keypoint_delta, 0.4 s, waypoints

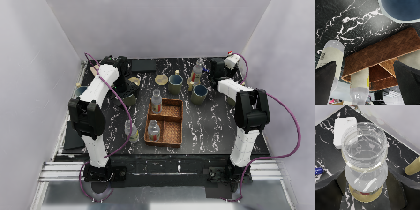R 406 721 644, 69 27 67, 70 -2 -72, 59. L -152 709 432, 0 100 -2, 65 2 76, 91. Camera 853, -1 86 50, 100 1 0

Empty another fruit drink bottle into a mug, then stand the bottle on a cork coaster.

R498504502480498522523499475 L500500500503500504497500497
